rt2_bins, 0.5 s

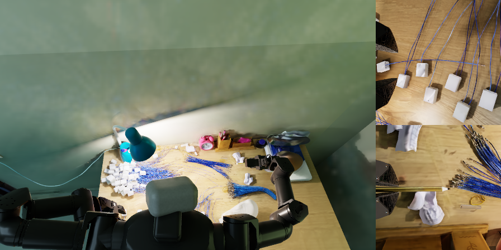R 510 -471 48, 37 20 -90, 91 8 40, 8. L 147 257 117, 0 -32 -95, 95 31 -10, 41. Camera -106 -42 1388, 56 -1 -83, 1 -100 3

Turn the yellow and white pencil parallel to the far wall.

0 128 127 109 128 128 130 255 128 128 128 128 128 128 141
